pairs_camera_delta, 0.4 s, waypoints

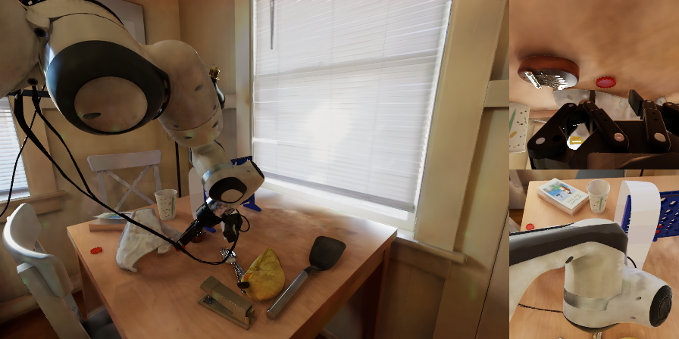R -233 228 791, -71 67 24, -12 22 -97, 53. Camera 434, 0 -97 -23

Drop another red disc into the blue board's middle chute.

position x=-4 y=+14 z=+10 rotation rx=+0.3 ry=+0.2 rz=+0.0 grip=-1
